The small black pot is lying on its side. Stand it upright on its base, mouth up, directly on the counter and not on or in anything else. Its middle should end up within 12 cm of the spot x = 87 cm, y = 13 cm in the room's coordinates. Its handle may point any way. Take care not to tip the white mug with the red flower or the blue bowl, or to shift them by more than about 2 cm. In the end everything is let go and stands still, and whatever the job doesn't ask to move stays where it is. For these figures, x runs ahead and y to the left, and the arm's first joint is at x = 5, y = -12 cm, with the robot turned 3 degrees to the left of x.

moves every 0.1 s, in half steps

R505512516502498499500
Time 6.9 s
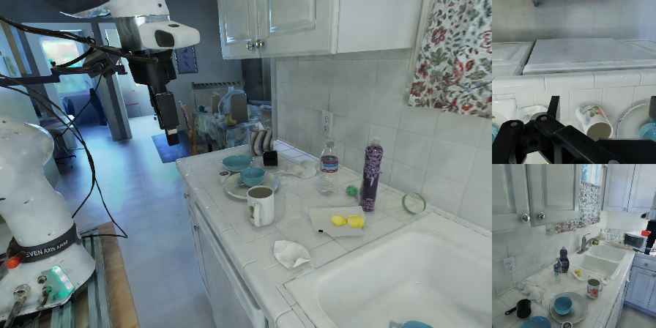C523 R458542378499599514457487589089e340472353

R508522532502496499500
R521546567505490497500
R531564599507488496500
R541580630506484494500
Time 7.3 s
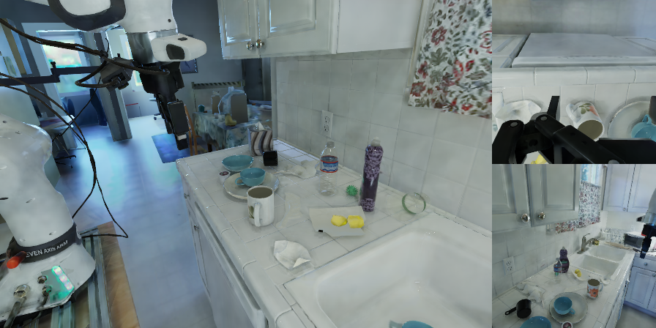C523 R460548386500599517452486587089e343471353

R549590646506482494500
R555592657506480494500
R559590659508480495500
R564584660508480495500
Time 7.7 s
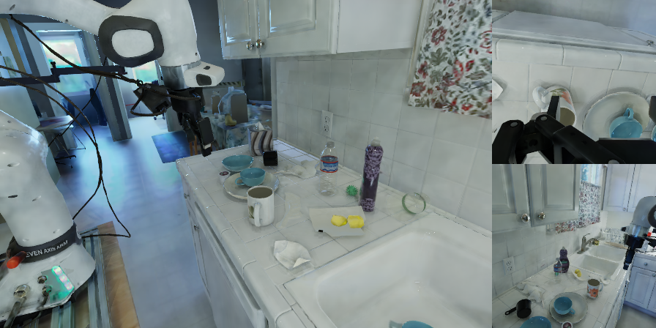C523 R467561410502598521443484581089e357466356

R569580660507480493500
R574574661506478491500
R582568663506476491500
R587564667506476491500
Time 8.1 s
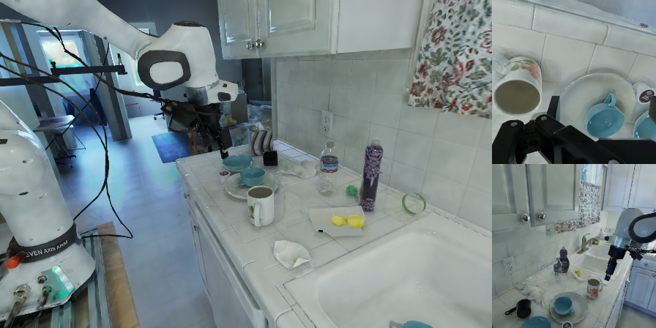C523 R475572433504596526434483574089e375462367

R593562668506476491500
R597560671505474490500
R599558674507474489500
R602556675506474487500
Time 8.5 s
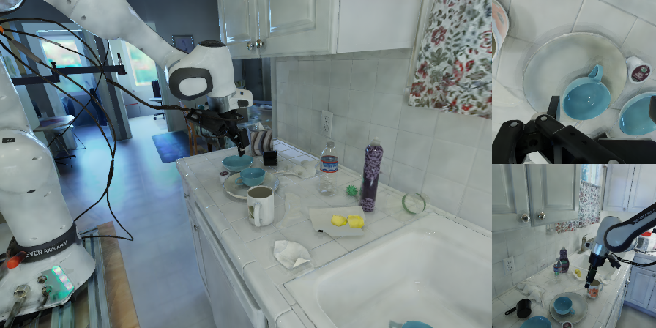C523 R485580457505595530425484565089e391464384

R603554676508474486500
R605550680509472485500
R606546682509472485500
R609542682511470484500
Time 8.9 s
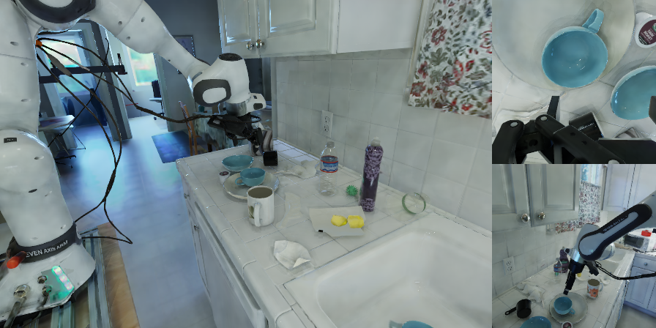C523 R497587482507594534416487553089e405472402

R610540684512468481500
R612538685514466477500
R614538683516464476500
R608536666516460473500
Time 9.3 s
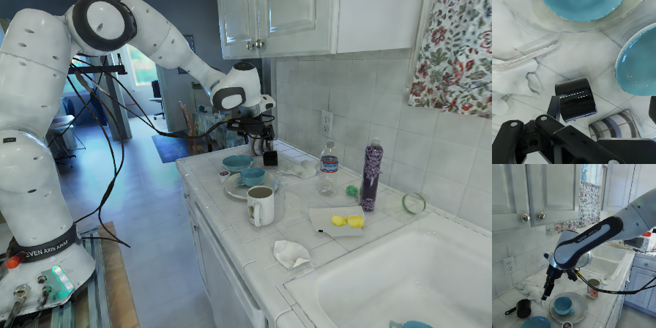C523 R508592506511591540408494538089e416485415

R603534650519458470500
R582526609518462472500
R563518574516468476500
R544506544513480483500
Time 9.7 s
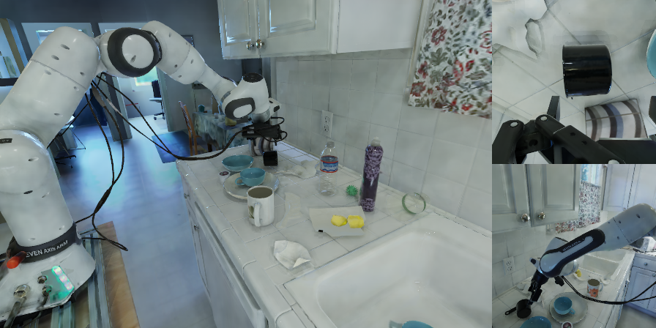C523 R517598521514587547402505520089e424497422

R530494526510488489500
R520486521508494495500
R515484517508496497500
R511486514506496499500
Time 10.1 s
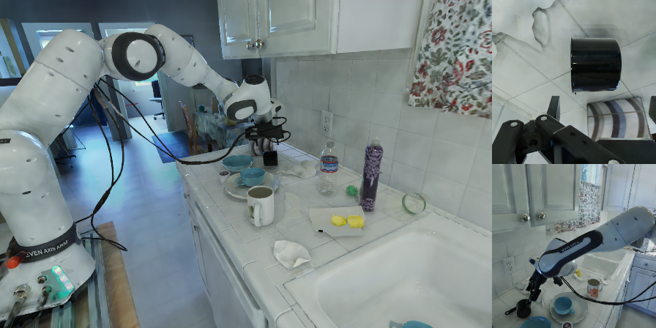C523 R519598522515586549402507517089e426499422

R510490513506498499500
R510494508
R506498506
R505502504
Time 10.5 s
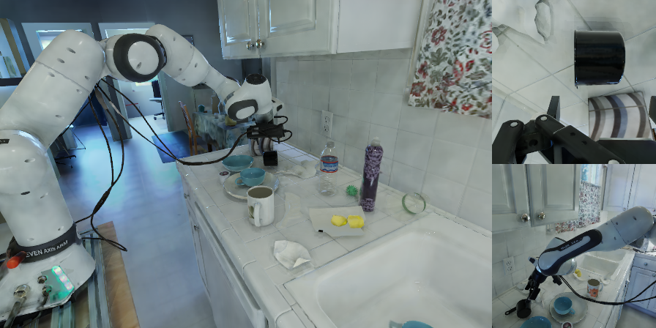C523 R521597523515585551402507517089e426500422

hold
hold
hold
hold
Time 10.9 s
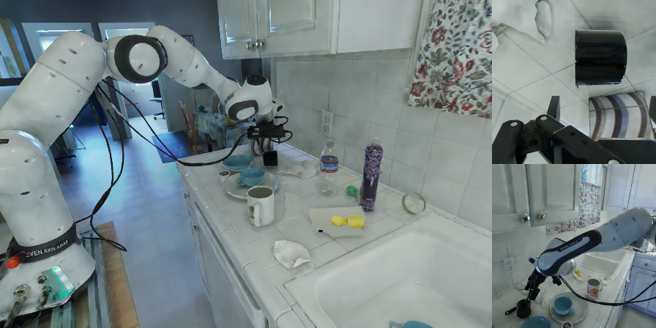C523 R521597524515585551402507517089e427501422

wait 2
R497516499
R497534499
R499556506
R501574509
R504576514
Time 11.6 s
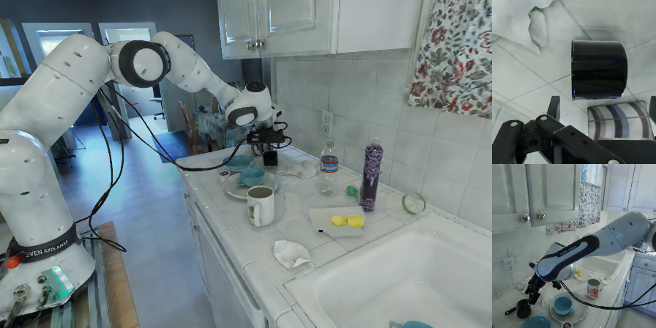C523 R520605524515585551402507517089e428504423

R508570516
R511556517
R511542517
R510528515
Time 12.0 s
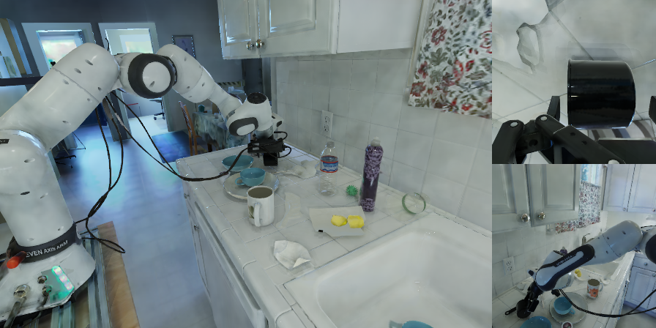C523 R520614526515585551402507517089e430510425

R507518512
R505508508
R504502507
R504500502
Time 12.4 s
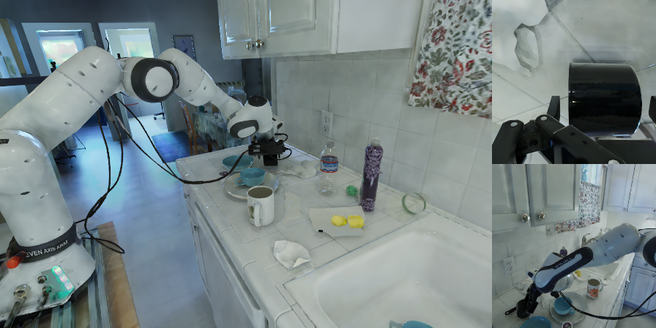C523 R521615527515585551402507517089e431512426

hold
hold
hold
hold
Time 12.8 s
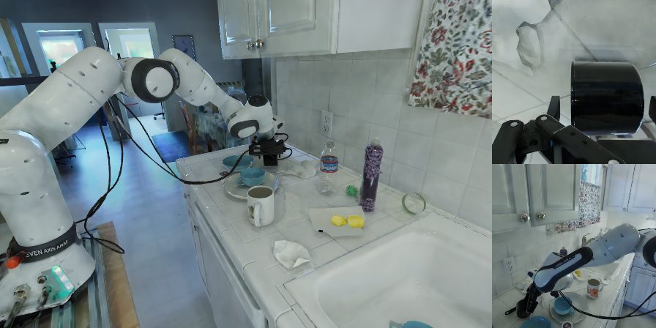C523 R521615527515585551402507517089e431513426

hold
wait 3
R500500500500498500460
R500498500500498500460
R500498500500500500460
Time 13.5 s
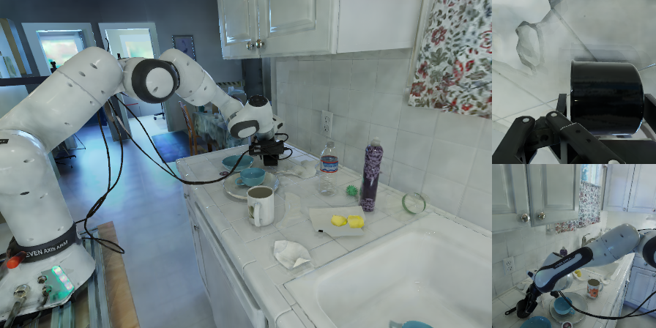C523 R522615527515584551402507517071e431513426

R500500500498500501460
R498500501498500501460
R497500499498500501460
R497490499498506501460
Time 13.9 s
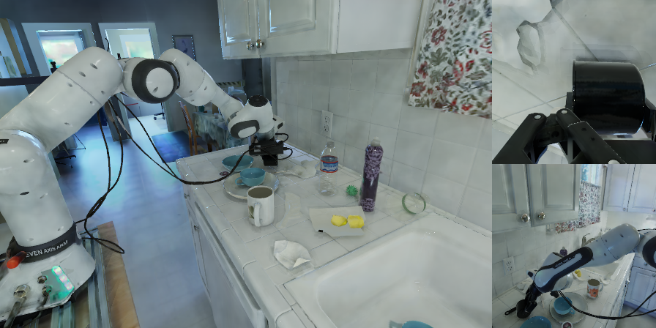C523 R522615527515584552402507517062e431513426

R497482499500514500460
R497470499500528500490
R496460498498542501490
R492452495497554499490
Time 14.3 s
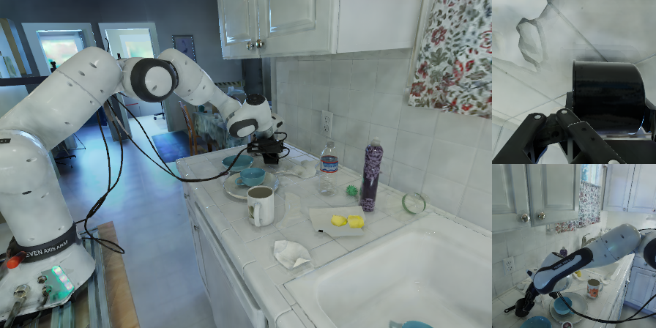C523 R523613529520584550404506528062e429512428

R488448491497560499490
R486444485497564499490
R486444478497566499490
R491450470497568499490
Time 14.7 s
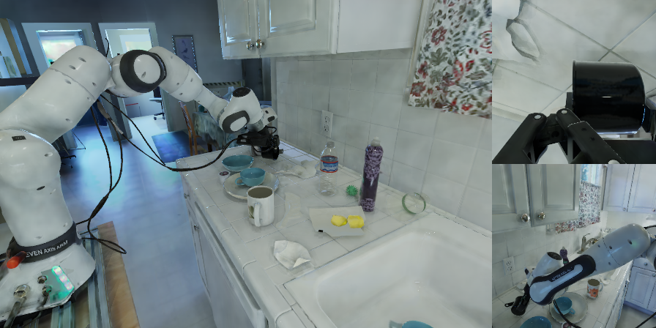C523 R521607531533584542416506554062e419510435

R493458466497568499490
R495472461497568499490
R496484460497568499490
R498506463497566499490
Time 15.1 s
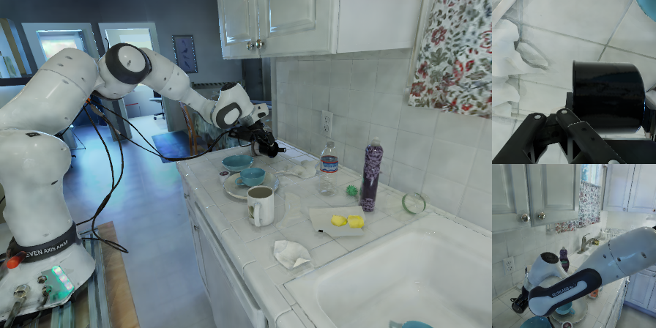C523 R520604529544585529437506577062e408510442

R504522469498566497490
R507530474498558497490
R512530481500550496490
R516526488500534496490
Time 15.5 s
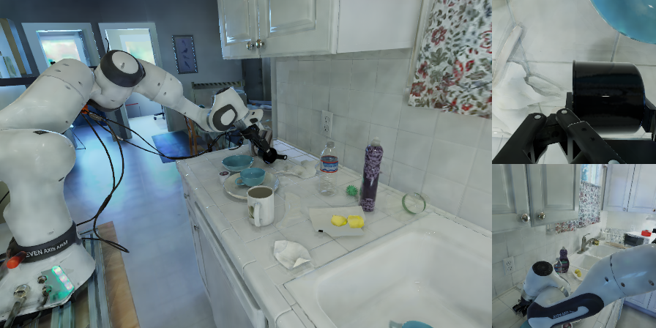C523 R517610527549586517458506591062e401516447

R520524490500522496490
R521518492500514496490
R520514490500512496490
R519506493501510497490
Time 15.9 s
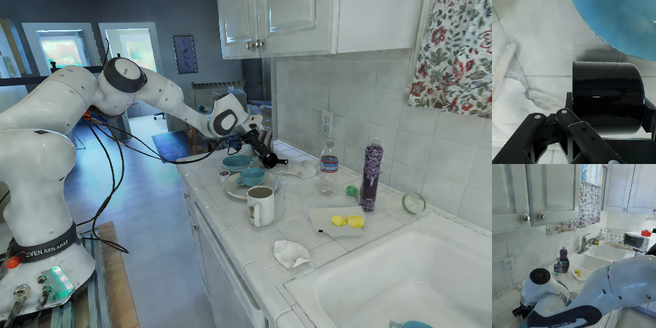C523 R518615527550585514462507592062e401520449

R516506492501508497490
R515506490501508497490
R514506489501508497490
R514506489501508497490
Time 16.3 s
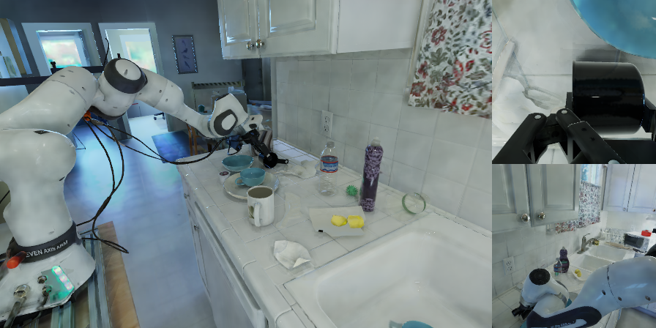C523 R518615527551585514463507593062e401521449

R514506489501508497490
R514506489501508497490
R514506489499506498490
R511506488499506498490
R511506488499506498490
R506504494500504500527
R500502500500500500527
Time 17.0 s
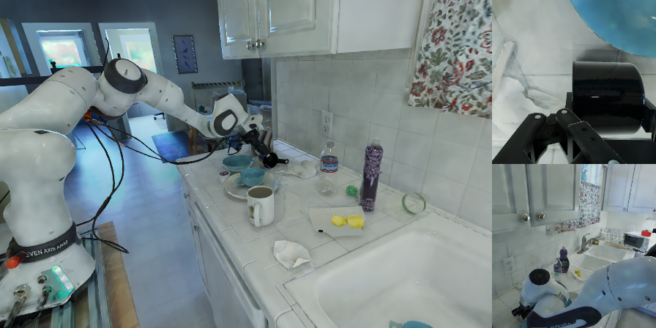C523 R518615527551585514463507593065e401521449

R500500500500500500527
R502496499500500500521
R497472495502500499511
R490452492
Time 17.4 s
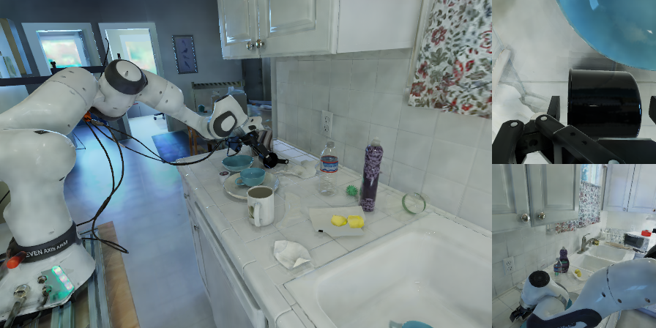C523 R517617527550585514462507592089e400521449

R474424488500496500500
R458400479501492502500
R460404470500474507500
R466418465498460513500
